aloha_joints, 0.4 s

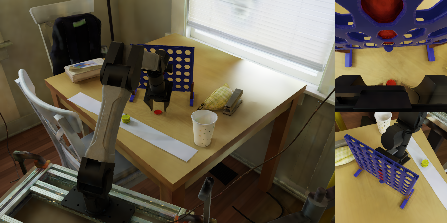R joints 4 135 105 -35 -2 -6, 508 37 20, 41 7 -91, 19 -98 1, 53. Camera -405 -364 726, 75 30 -59, 37 -93 0
[0.068, 2.360, 1.825, -0.609, -0.044, -0.111, 0.71]

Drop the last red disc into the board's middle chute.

[0.069, 2.366, 1.802, -0.593, -0.044, -0.105, 0.72]
